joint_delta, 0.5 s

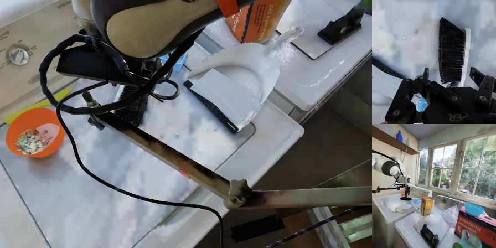R joints 36 43 26 -81 -22 118 95, 586 -412 79, -3 1 -100, 87 -49 -3, 84. Camera 566 -62 533, -13 -44 -89, -96 28 0

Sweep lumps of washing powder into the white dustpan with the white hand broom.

R511547486513489552504501
